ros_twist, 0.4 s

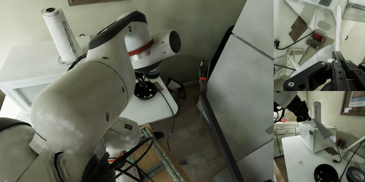R 307 -230 437, 82 17 -55, 46 38 80, 3. Camera -275 27 862, 58 -34 -74, -51 -86 0

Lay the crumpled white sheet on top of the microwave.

twist: {linear: {x: 0.038, y: 0.111, z: 0.020}, angular: {x: -0.03, y: 0.13, z: 0.03}}
gripper: {position: 0.000}
